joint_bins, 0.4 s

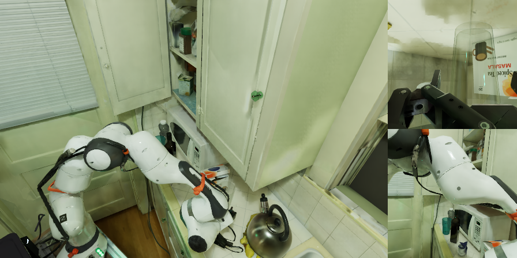R joints -23 27 -32 -124 101 117 -140, 498 -397 96, 85 17 -50, -20 98 0, 88. Camera -77 -654 1006, 64 49 -59, 61 -79 1

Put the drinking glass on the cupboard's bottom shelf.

123 145 131 142 124 115 124 255
